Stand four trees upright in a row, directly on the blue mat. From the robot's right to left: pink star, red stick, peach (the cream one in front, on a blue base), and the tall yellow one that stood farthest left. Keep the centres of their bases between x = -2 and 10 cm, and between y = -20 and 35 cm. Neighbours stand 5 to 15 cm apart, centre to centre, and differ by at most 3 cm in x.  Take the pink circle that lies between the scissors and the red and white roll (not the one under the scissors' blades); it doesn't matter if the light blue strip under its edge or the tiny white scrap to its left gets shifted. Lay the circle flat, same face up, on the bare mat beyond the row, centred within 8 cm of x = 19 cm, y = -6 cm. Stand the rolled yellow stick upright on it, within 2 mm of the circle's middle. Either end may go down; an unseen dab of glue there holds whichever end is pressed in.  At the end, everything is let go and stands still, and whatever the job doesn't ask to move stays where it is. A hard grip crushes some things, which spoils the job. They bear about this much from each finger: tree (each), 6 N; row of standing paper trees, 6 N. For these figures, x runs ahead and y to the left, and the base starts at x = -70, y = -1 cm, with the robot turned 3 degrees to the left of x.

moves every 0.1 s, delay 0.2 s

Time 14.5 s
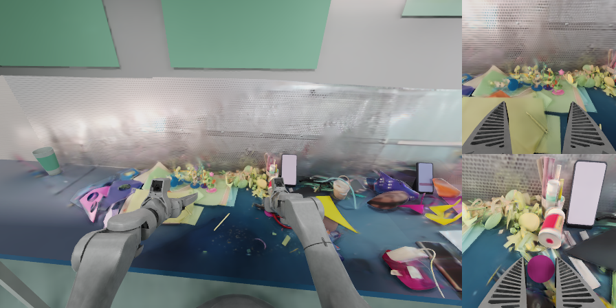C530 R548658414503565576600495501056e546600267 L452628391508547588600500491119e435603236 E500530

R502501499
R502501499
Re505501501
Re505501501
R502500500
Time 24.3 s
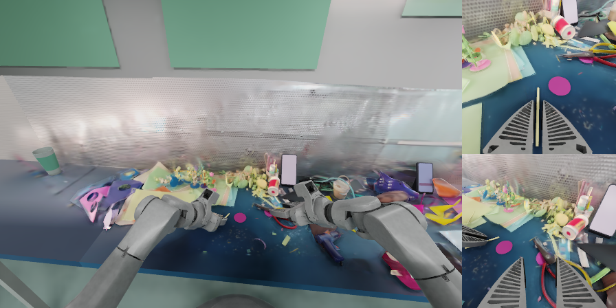C530 R548641384461564567586500550058e591601250 L494659386538573557583500444014e424597267 E500530

hold
L500501499500501500495
L500501499500501500495
L499501499500500500495
L499501500500500500495
L499501500500500500495
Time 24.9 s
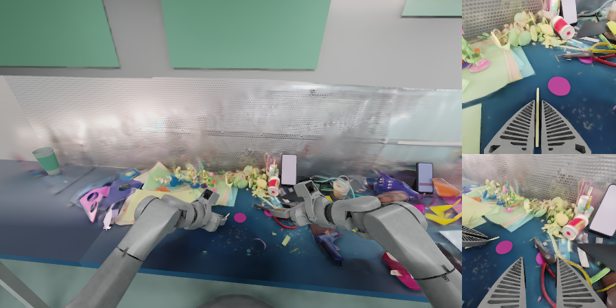C530 R548641384461564567586500550058e591601250 L494659386539573557582500443008e423596267 E500530

hold
hold
hold
L498500500500500500507
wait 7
L498490500
L498480500
L500476501504507505500
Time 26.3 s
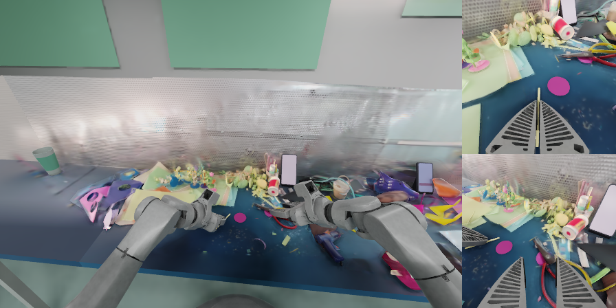C530 R548641384461564567586500550058e591601250 L494658386538573556582500443003e422596268 E500530

L501478501508515510500
L496477503513522517500
L494475505516527521500
L494475506517529522500
